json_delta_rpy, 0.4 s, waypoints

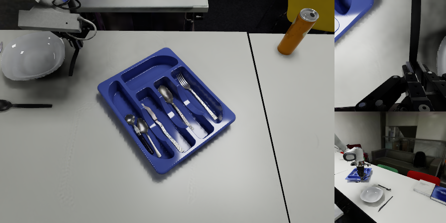R 459 -160 120, -4 -6 -100, -1 -100 6, 11. Camera 937 108 610, -45 1 -89, 1 100 1

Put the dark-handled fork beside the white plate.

{"arm": {"position": {"x": -17.1, "y": -21.0, "z": -49.0}, "rotation": {"roll": 1.5, "pitch": 0.8, "yaw": 0.5}, "grip": 0.01}}
